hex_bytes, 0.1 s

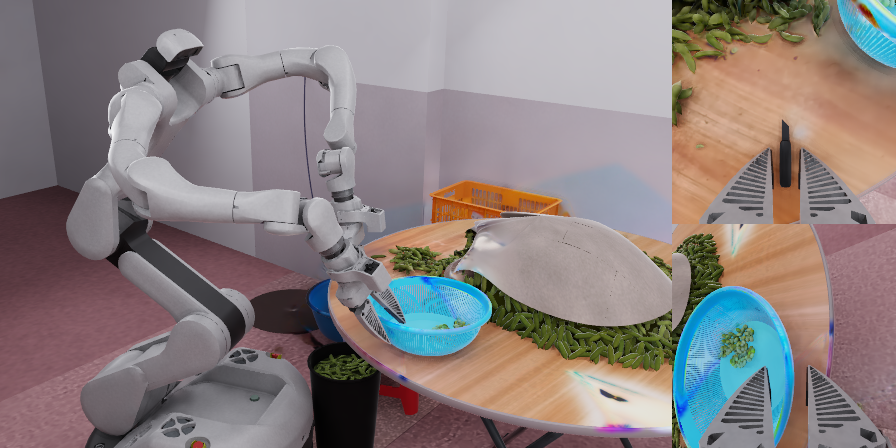R 121 753 1403, 51 84 18, -58 49 -65, 50. L 66 808 1743, 19 98 -7, -34 0 -94, 35. Camera 825, 0 34 94, 100 0 0

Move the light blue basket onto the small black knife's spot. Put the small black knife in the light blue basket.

8127FB7F4800800800972800800800800800800B22
